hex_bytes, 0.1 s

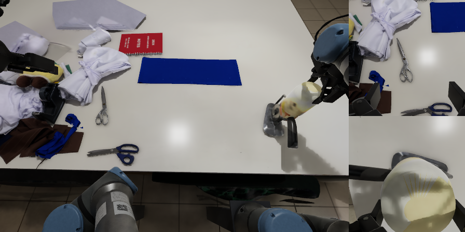R 504 498 359, -1 100 -2, 13 2 99, 84. L -363 322 313, -1 86 51, 100 3 -3, 87. Camera 765, -1 88 47, 100 1 0

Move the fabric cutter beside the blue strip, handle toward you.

7FE805806800800800814800800800800800800013
